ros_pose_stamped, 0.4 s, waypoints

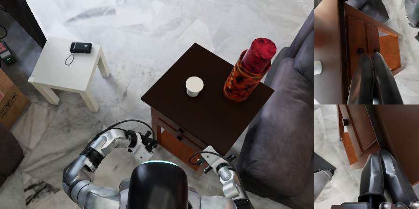R 231 -196 733, 70 17 -69, 58 -71 41, 0. L 239 24 785, 11 -74 -66, -58 49 -65, 0. Camera -31 7 1780, 40 2 -92, 5 -100 0
right_pose: {position: {x: 0.2310, y: -0.1962, z: 0.7326}, orientation: {x: 0.840, y: 0.376, z: 0.386, w: 0.069}}
right_gripper: {position: 0.0000}
left_pose: {position: {x: 0.2391, y: 0.0240, z: 0.7855}, orientation: {x: 0.302, y: -0.860, z: 0.404, w: 0.075}}
left_gripper: {position: 0.0000}

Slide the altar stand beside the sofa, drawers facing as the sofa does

right_pose: {position: {x: 0.2516, y: -0.2390, z: 0.7477}, orientation: {x: 0.846, y: 0.322, z: 0.404, w: 0.134}}
left_pose: {position: {x: 0.2390, y: 0.0240, z: 0.7853}, orientation: {x: 0.302, y: -0.860, z: 0.404, w: 0.075}}
